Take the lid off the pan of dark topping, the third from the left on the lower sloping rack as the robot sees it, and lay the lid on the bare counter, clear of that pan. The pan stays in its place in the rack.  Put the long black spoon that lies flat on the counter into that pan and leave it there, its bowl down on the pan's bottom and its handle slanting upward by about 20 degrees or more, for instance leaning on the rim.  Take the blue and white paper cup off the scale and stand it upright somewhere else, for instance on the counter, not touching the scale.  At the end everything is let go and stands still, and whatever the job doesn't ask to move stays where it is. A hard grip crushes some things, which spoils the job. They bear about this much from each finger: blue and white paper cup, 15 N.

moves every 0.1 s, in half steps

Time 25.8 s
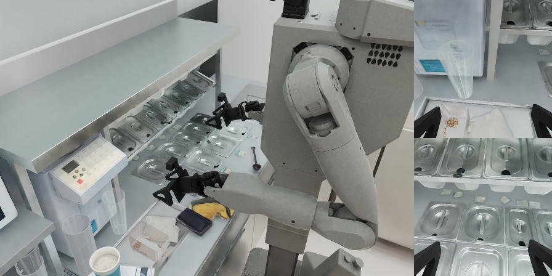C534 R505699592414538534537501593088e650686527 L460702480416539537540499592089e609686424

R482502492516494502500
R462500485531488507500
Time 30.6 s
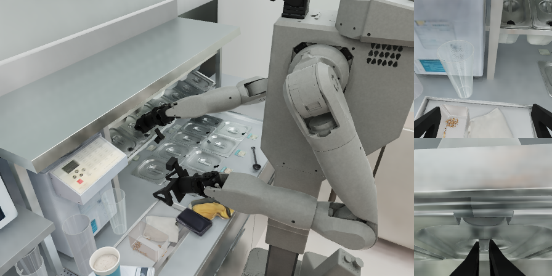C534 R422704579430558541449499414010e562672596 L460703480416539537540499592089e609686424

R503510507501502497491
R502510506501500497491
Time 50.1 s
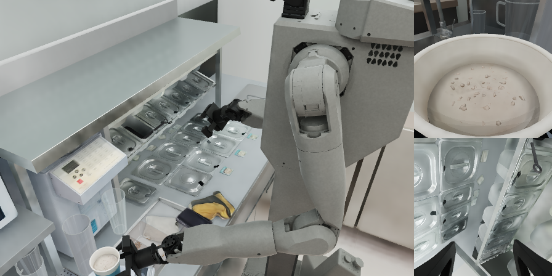C534 R499691572444560557434426512058e631693558 L423733417405523479479500598084e581694426

L500504500500500500495
L500504500502500499495
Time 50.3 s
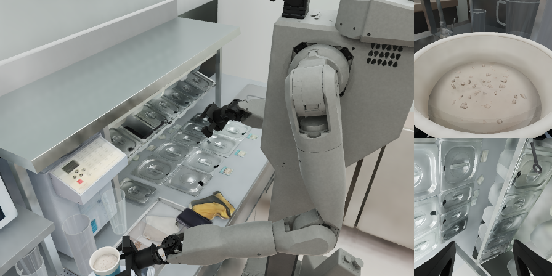C534 R499691572444560557434426512058e631693558 L423734417405524479479500598080e581694426

L500502500502500499495
L500502500500502500495
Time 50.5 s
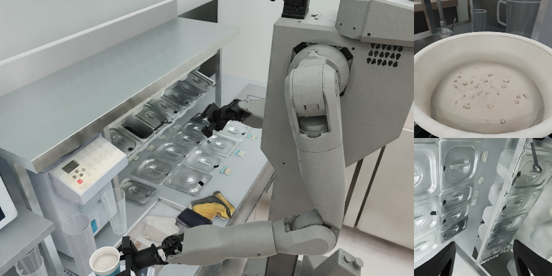C534 R499691572444560557434426512058e631693558 L423734416405524479479500598077e581694426

hold
hold
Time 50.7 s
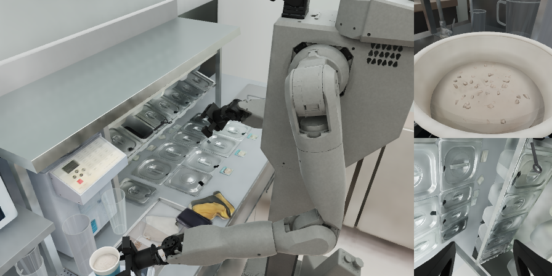C534 R499691572444560557434426512058e631693558 L423734417405524480479500598077e581694426

hold
L501488502500500500508
L501474502
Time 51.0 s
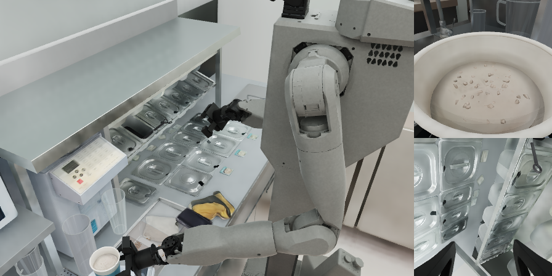C534 R499691572444560557434426512058e631693558 L423734417405524480479500598077e581694425

L502468499
L499462498
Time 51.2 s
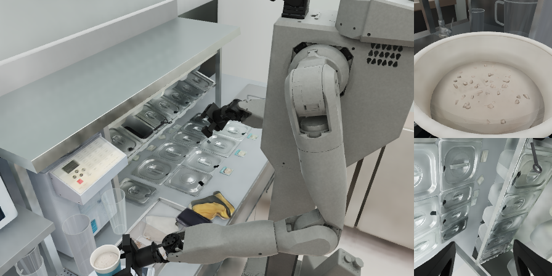C534 R499691572444560557434426512058e631693558 L424732417405525480480501598077e582694425

L497472497
L496482495
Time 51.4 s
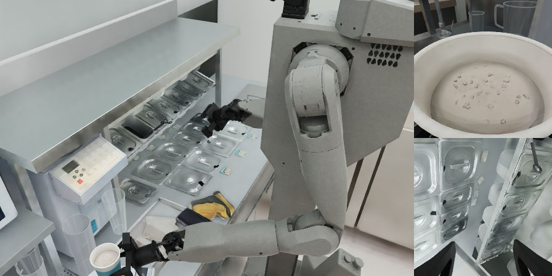C534 R499691572444560557434426512058e631693558 L424730417405525481480501598077e582694425

L496488495
L499488496
L499488496
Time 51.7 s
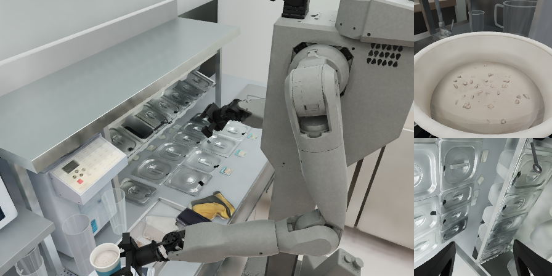C534 R499691572444560557434426512058e631693558 L424730417405525480480501598077e582694425

L497488497
L497492497
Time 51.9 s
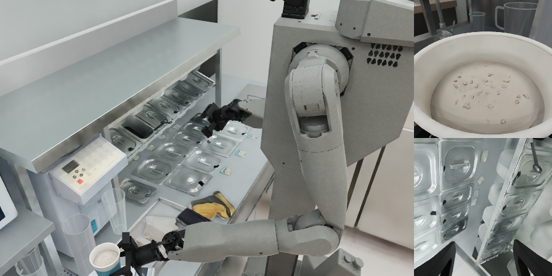C534 R499691572444560557434426512058e631693558 L424730417405525480480501598077e582694425

L499496498
L497496499
L497496499
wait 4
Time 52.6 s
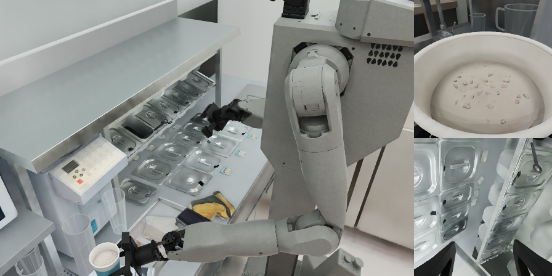C534 R499691572444560557434426512058e631693558 L424729417405524480479500598077e582694425

L524500506
L545500510
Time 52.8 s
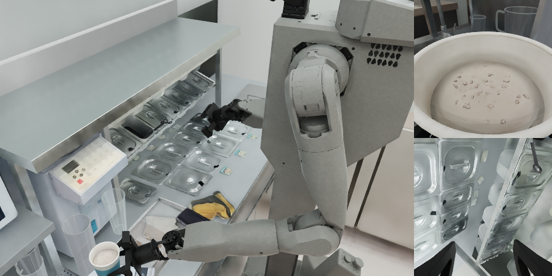C534 R499691572444560557434426512058e631693558 L425727417405523480479500598077e584694425

L580504515
L605520520
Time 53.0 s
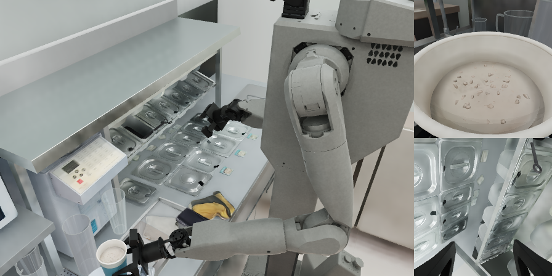C534 R499691572444560557434426512058e631693558 L429726417405522479479500598077e588693425

L616520527
L617518528
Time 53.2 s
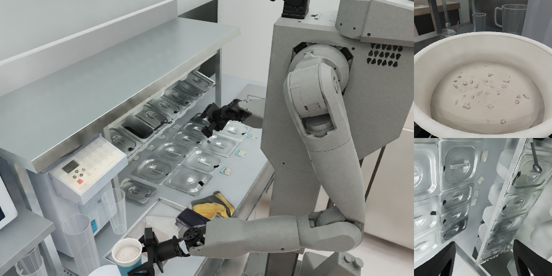C534 R499691572444560557434426512058e631693558 L440728420405523479479500598077e598691426

L613512524
L612512522e593456480
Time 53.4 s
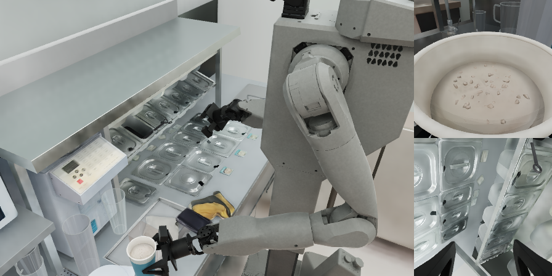C534 R499691572444560557434426512058e631693558 L453728423405523479478500598077e609686426

L608514523e585452470
L605518525
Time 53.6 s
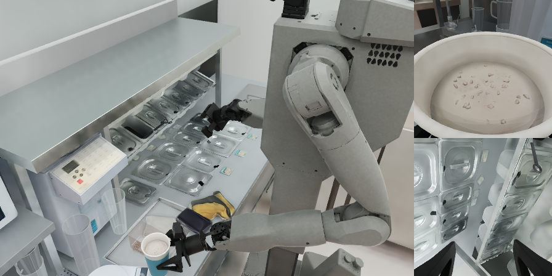C534 R499691572444560557434426512058e631693558 L463729427405524480479499598077e617682424

L571538506
L540558499
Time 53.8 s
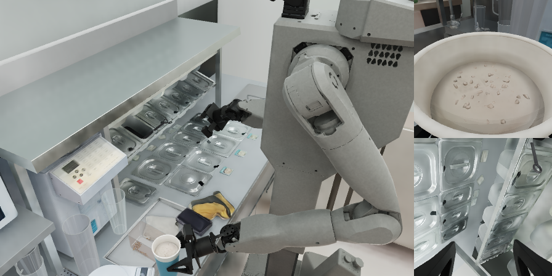C534 R499691572444560557434426512058e631693558 L469732426405523479479500598077e621679423

L513560506e486504482
L504554509e479506474
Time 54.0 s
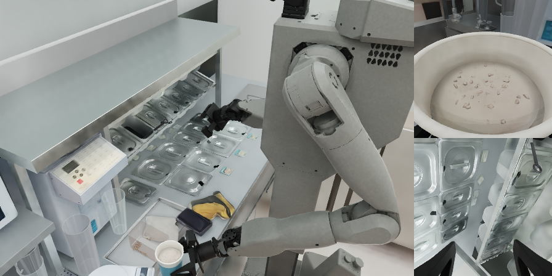C534 R499691572444560557434426512058e631693558 L471739427405525479478500598077e620680423

L498540505
L495528493
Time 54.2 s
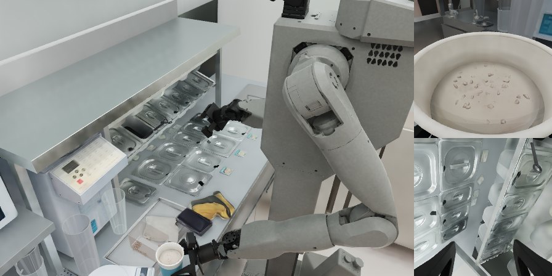C534 R499691572444560557434426512058e631693558 L471742427405524480479500598077e619680422

L499516496
L503510501
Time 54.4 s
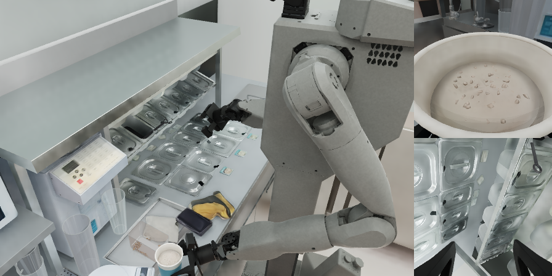C534 R499691572444560557434426512058e631693558 L470742427405523479479499598077e618681422

L504508500
L504508500
L504508500
L504510500
L503508501
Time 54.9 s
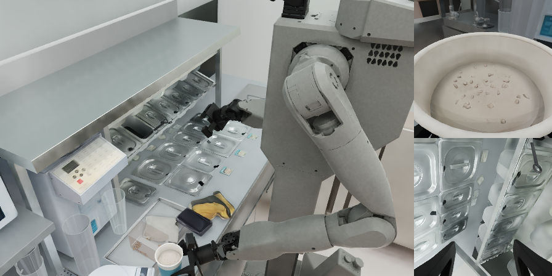C534 R499691572444560557434426512058e631693558 L470742427405523479479500598077e618681422

L503508501
L502506499
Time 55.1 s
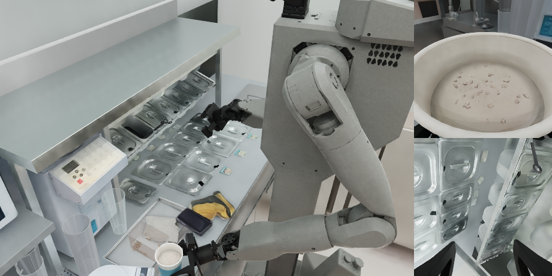C534 R499691572444560557434426512058e631693558 L470742427405523480479500598077e618681421

L504504499
L502504499
hold
L500502500501500497514
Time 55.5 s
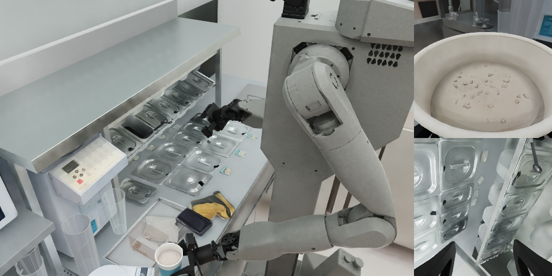C534 R499691572444560557434426512058e631693558 L470742427405523480479500598077e618681421

L502504499501500497513
L500498500500500500509
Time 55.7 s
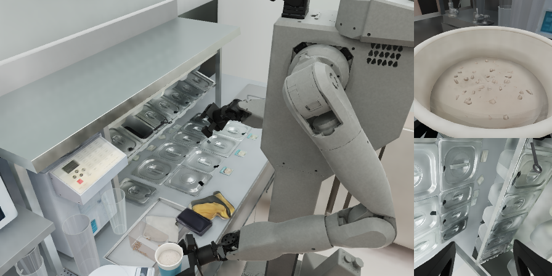C534 R499691572444560557434426512058e631693558 L471744427405525480479500598089e618681421

L499494503
L498496501
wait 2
L521496504
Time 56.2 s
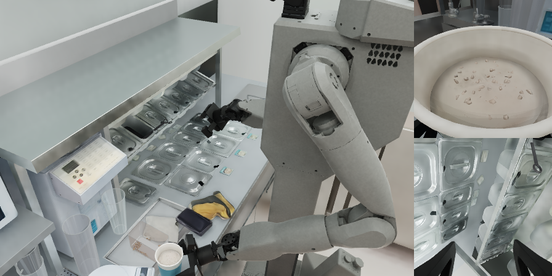C534 R499691572444560557434426512058e631693558 L471743427405525480479500598089e618681421

L543494511
L570492513
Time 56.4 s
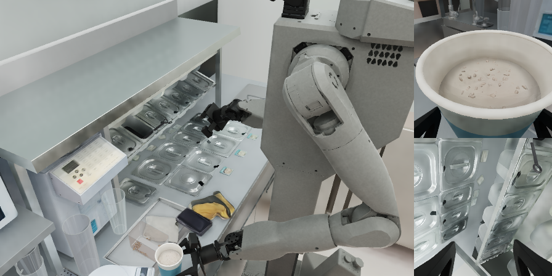C534 R499691572444560557434426512058e631693558 L474742427405524480480501598089e621679421

L585494518e558458488
L580470517e560452478
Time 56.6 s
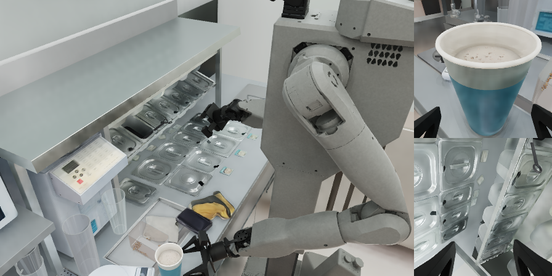C534 R499691572444560557434426512058e631693558 L483741430405525480479500598089e627674420

L567448512
L541442501
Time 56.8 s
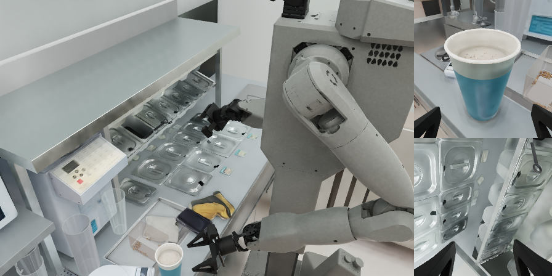C534 R499691572444560557434426512058e631693558 L489735431405524480480500598089e633670418

L528454500
L514476503e510484483
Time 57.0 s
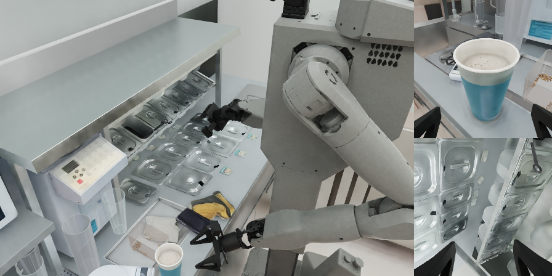C534 R499691572444560557434426512058e631693558 L491731431405524480479500598089e635667417

L506490500e502494484
hold
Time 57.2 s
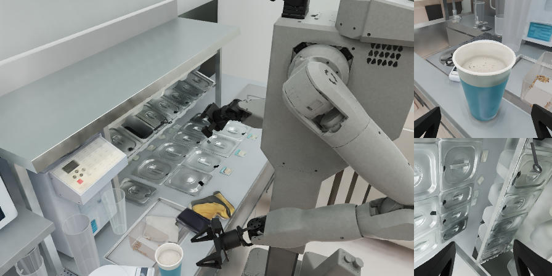C534 R499691572444560557434426512058e631693558 L491730432405524480479500598089e635667416

hold
hold
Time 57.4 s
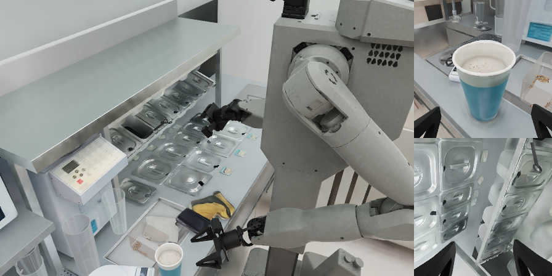C534 R499691572444560557434426512058e631693558 L491730432405524480479500598089e635667416

hold
hold
